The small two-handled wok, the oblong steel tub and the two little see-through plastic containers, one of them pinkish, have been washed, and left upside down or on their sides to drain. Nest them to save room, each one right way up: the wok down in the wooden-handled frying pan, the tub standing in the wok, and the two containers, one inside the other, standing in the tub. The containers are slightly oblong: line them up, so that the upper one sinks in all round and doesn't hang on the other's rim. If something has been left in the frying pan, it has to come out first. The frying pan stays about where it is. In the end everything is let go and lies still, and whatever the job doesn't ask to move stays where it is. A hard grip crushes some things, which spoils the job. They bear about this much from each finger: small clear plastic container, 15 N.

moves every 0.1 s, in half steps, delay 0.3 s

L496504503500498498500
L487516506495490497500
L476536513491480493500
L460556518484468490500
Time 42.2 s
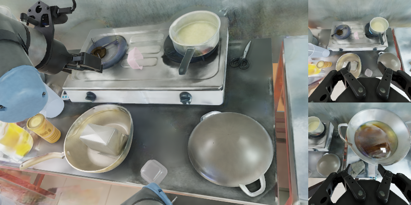C552 R602608323512589544598497480088 L425606360511588545597499478088

L450574521482460486500
L440588522480452485500
L436602521478444485500
L434610517475438483500
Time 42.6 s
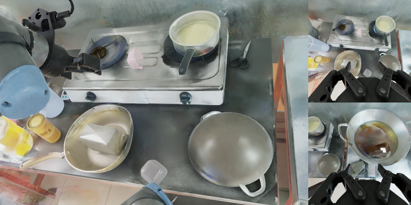C552 R602608323512589544598497480088 L420613362509591541599494492088

L433616509474434485500
L434622503474434485500
L437624497474432489500
L442622490475434491500
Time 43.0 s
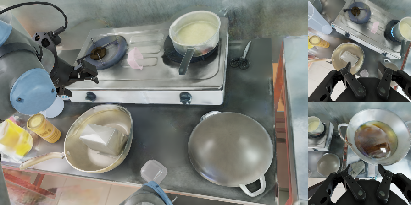C552 R602608323512589544598497480088 L409631366505595530595485529088

L449616485475436493500
L455608480477440495500
L463596477479444497500
L468582476484452500500
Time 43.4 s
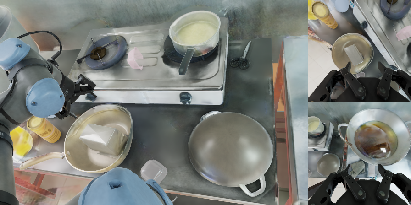C552 R602608323512589544598497480088 L397654365502599516572488568088

L477568477486460500500
L483552482490472501500
L490532489492482501500
L495514497498492500500
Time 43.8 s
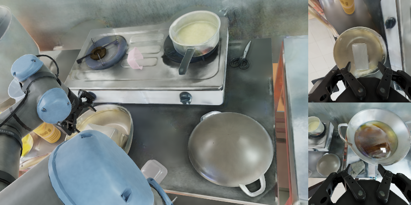C552 R602608323512589544598497480088 L391669361501600505548495588088

hold
hold
hold
hold
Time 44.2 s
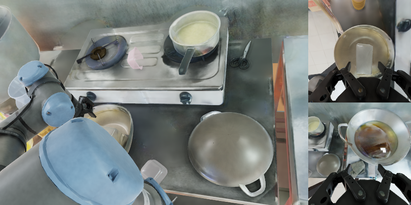C552 R602608323512589544598497480088 L389676359500600500535500594088

L504538501500502498500
L518604502499504492500
L526632496499504490500
L520584495499502492500
L506524497
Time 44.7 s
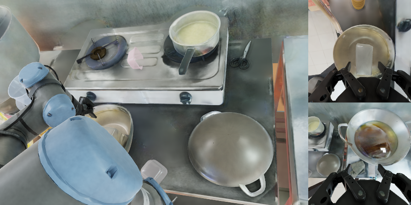C552 R602608323512589544598497480087 L389677359500600500535500594088

hold
hold
hold
hold
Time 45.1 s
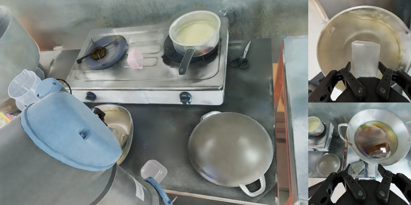C552 R602608323512589544598497480087 L392694359505600500537499593088

R500500500500500500460 L500500502500500500460
R500500500500500500460 L500500500500500500460
R500500500500500500460 L500500500500500500460
R500500500500500500461 L500500500500500500460
R500500500500500500477 L500500500500500500460
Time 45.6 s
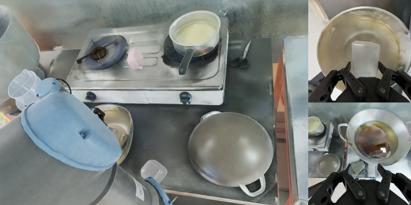C552 R602608323512589544598497480077 L392694359505600500537499593082

R500500500500500500486 L500500500500500500460
hold
hold
hold
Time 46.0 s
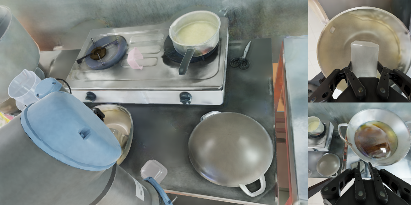C552 R602608323512589544598497480030 L392694359505600500537499593078

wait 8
L498486502
L497448505
L495400507
L497370505
L502372498
L505406493
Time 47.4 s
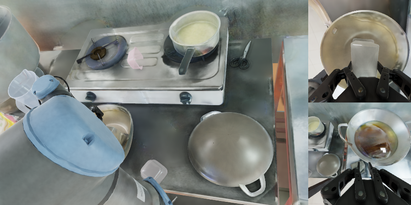C552 R602608323512589544598497480030 L392688359505600499537499593078

L503454495
L500488500
hold
hold
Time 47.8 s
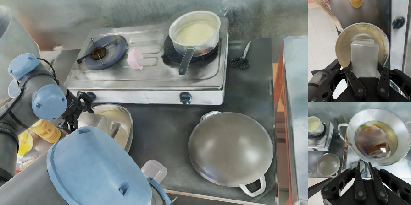C552 R602608323512589544598497480030 L392668359505600500537499593078

hold
L500496500498502498490
L499484496495508493490
L503468492490516483490
L504452487487522476490
L508440483484524470490
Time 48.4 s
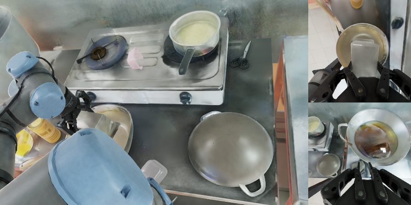C552 R602608323512589544598497480030 L392667359506600499537499593078

L509432481485526468490
L510432483487522467490
L510442484492518473490
L507460489496512482490
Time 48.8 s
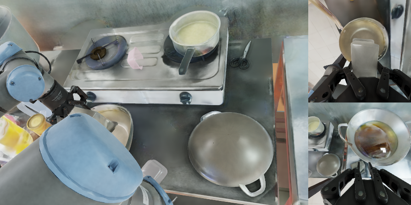C552 R602608323512589544598497480030 L393658356520597488550500587078

L503482494499506492490
L500496498
hold
hold
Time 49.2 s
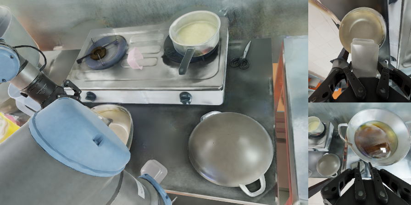C552 R602608323512589544598497480030 L395648354533593481558496581078

hold
L504502497497500496490
L512508486494500489490
L524512472489500475490
L537514459485498462490
L548510451481498450490
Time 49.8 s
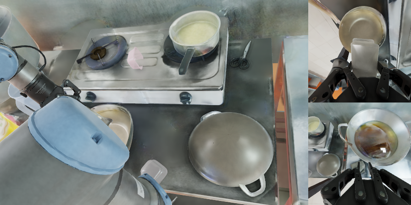C552 R602608323512589544598497480030 L395648353535592480559496581078

L555500448480494440490
L562484449478490430490
L560464455479484424490
L556442468483480420490
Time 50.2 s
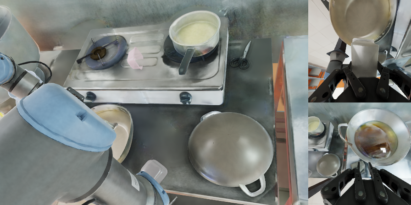C552 R602608323512589544598497480030 L402650346556578472556489582078

L542424484485474419490
L526410500487468419490
L506404515487464421490
L486402528488462425490
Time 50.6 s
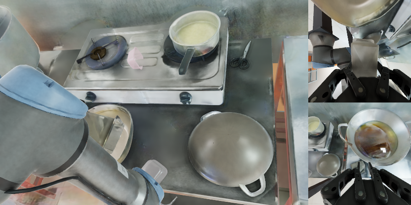C552 R602608323512589544598497480030 L413642338588538472538476589078

L467406537489462433490
L453414539490462441490
L447428538491464449490
L448444533492470459490
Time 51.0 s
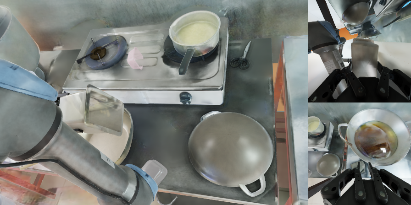C552 R602608323512589544598497480030 L414627340599494490508473596078

L455460526494478471490
L470476516496486482490
L485490506497494492490
L496498501
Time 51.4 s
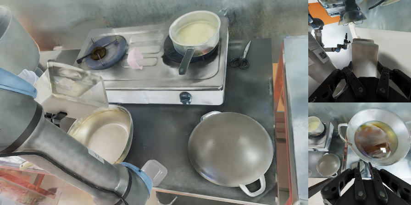C552 R602608323512589544598497480030 L405613347591461514478481596078

hold
hold
hold
R487498512500494502500
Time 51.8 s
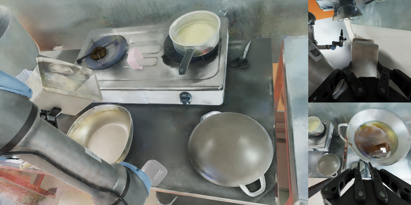C552 R602608323512589544598497480030 L401610349587455520471485594078

R450492545503480506500
R391484592505458509500
R326478631508436513500
R268474651513418518500
R214470654517402522500
R303480596512434514500
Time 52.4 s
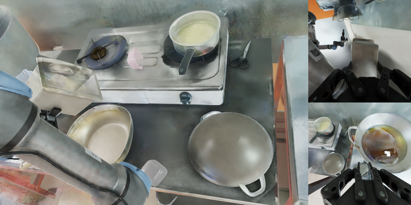C552 R590606333500588547600501497030 L401610349587455520471485594078

R277482579516428514500
R223480568523414521500
R256486558519426518500
R255490525521426519500
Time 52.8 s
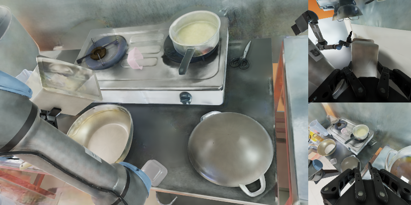C552 R550602356468583546589510544030 L401610349587455520471485594078

R223492498527416522500
R257496495523426521500
R280502468523432521500
R272504444526428527500
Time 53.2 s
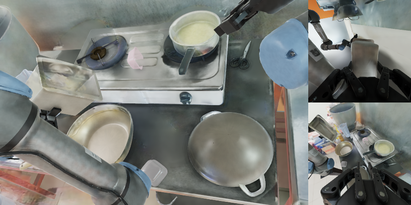C552 R502599365437571532554510584030 L401610349587455520471485594078

R301506449523438523500
R340510439519446522500
R357510431519450520500
R339516415521444523500
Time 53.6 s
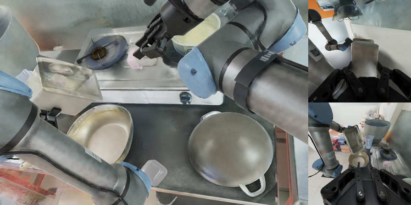C552 R461599361419558510512500599030 L401610349587455520471485594078

R405512442512466516500
R458506473505484507500
R489500493
hold
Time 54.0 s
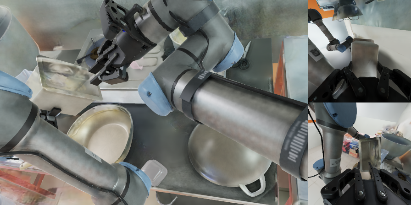C552 R432601348412546487479487597030 L401610349587455520471485594078

hold
hold
R469514496
R415542485
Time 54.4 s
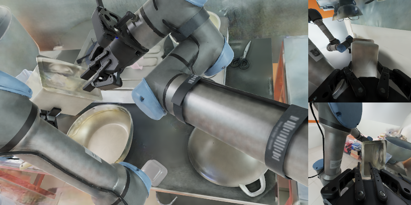C552 R427602345412543482473484595030 L401610349587455520471485594078

R392554480
R429536485
R479512497
hold
hold
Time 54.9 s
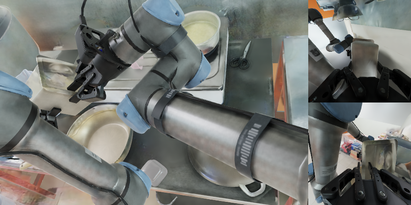C552 R414608342412543482473484595030 L401610349587455520471485594078

hold
R500500500500502500470
R500500500500502500470
R500500500500502500472
R500498498500500500488
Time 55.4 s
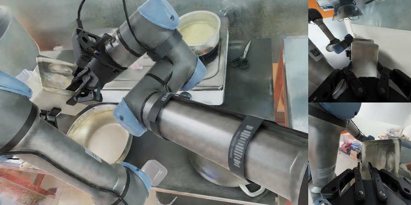C552 R413609342412543482473484595030 L401610349587455520471485594078

R502498498500500500495
R500498500500500500495
R500498500500500500495
hold
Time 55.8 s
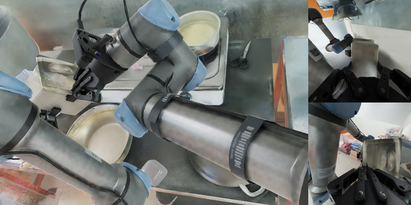C552 R413609342412544483474484595005 L401610349587454520470485594078

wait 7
L502500500500500500514
L502500500500500500510
L502500500500500500510
L500500500500500500508
hold
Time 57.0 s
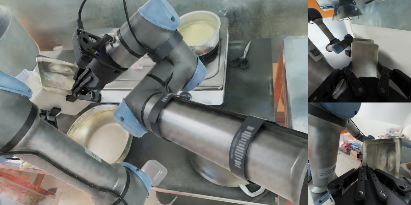C552 R413609342412544483474485595005 L401610349587454520471485594078

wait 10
R521488505
R557470516
R573464520
R548478514
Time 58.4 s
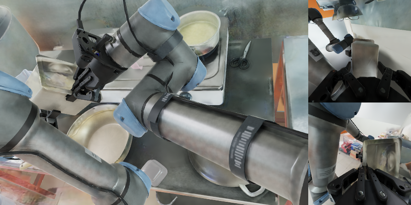C552 R413609342412544483474484595005 L401610349587454520471485594087

R515496504
hold
hold
hold
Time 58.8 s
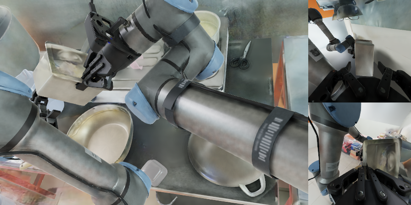C552 R422603345412543483474484595005 L401610349587454520471485594087

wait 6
R505510503504500497495
R514540516513502492495
R531580534524502483495
R551612546535500473495
R572634551542496466495
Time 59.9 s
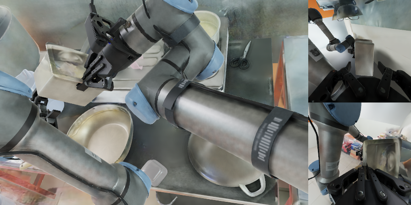C552 R423605346412545483474483595005 L401610349587454520471485594087

R587644547545492460495
R597642541543488458495
R595624531537484461495
R582598521528484468495
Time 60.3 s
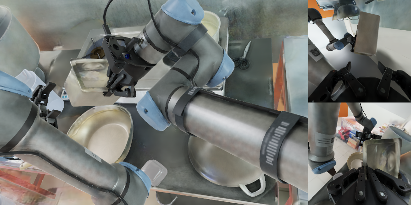C552 R433627354422562494468468589005 L401610349587454520471485594087

R556560512517490477495
R525524505509496489495
R506502501
hold
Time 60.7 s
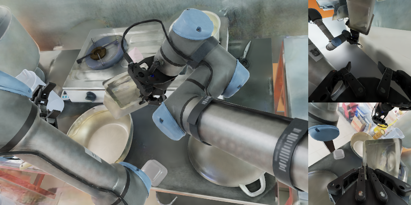C552 R447647359437578503453459578005 L401610349587454520471485594087

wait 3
R503522504503496492495
R514576512512484470495
R531638518520468443495
R549668518524454424495
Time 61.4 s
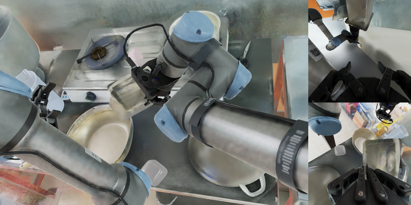C552 R451651359441581505449459576005 L401610349587454520471485594087

R556650512520450425495
R545600506513460446495
R523544503505480475495
R504512501501494494495
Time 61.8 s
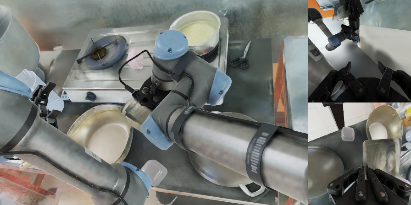C552 R457674362472596506423474558005 L401610349587454520471485594087

hold
hold
hold
hold
